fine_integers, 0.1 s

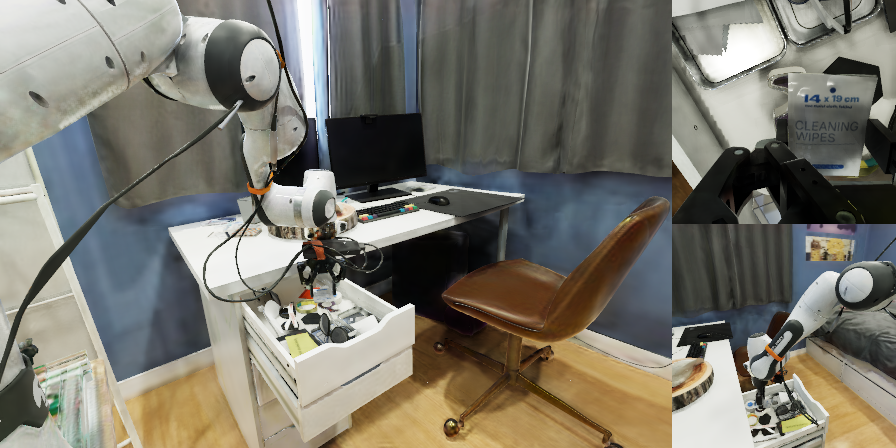R 597 320 -74, -4 2 -100, -90 44 4, 55. Camera 138 -388 369, 57 77 -28, 79 -61 -6
59676,32042,-7384,16522,-26464,-569,5549

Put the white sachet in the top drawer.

60749,31876,-8896,17091,-26343,-1,4120
